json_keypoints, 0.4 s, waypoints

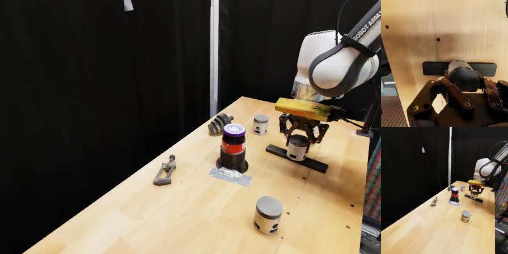R 510 -86 54, -3 1 -100, 100 -7 -3, 58. Camera 412 612 475, 53 -69 -48, -80 -60 -3
{"arm": {"points": [513.8, -87.9, 173.7, 470.8, -83.8, 55.1, 548.6, -89.1, 52.4]}}

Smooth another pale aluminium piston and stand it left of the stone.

{"arm": {"points": [545.8, -91.1, 165.8, 523.4, -88.6, 46.4, 560.7, -91.2, 45.3]}}
